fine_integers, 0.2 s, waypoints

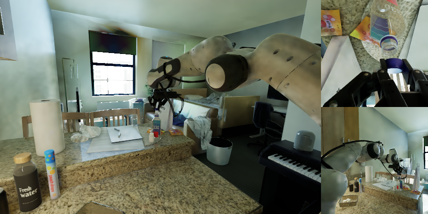R 887 -10 328, 43 -7 -90, 15 99 -1, 29. Camera -4 465 539, 85 -49 -19, -49 -87 3
88742,-982,32752,2072,26848,-556,2923

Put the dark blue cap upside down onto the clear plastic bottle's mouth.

88493,-1188,32081,2111,26890,-502,3
